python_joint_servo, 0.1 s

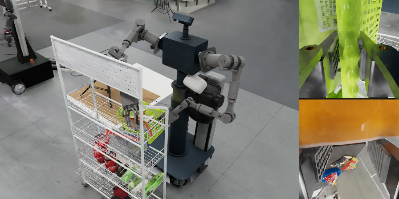R joints -10 99 71 -39 45 63 -158, 647 165 195, 40 54 -74, -41 83 39, 41. L joints 69 94 -25 -98 -17 54 86, 215 -3 -169, 10 -60 -80, -11 79 -60, 17. Camera 1488 1054 1192, -61 -55 -56, -67 74 0
right.servo_j([-0.175, 1.733, 1.235, -0.676, 0.782, 1.107, -2.758])
right.gripper.move(0.041)
left.servo_j([1.196, 1.646, -0.432, -1.717, -0.300, 0.948, 1.500])
left.gripper.move(0.017)

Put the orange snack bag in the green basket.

right.servo_j([-0.173, 1.707, 1.198, -0.732, 0.833, 1.224, -2.676])
left.servo_j([1.195, 1.646, -0.431, -1.717, -0.300, 0.948, 1.499])
left.gripper.move(0.000)
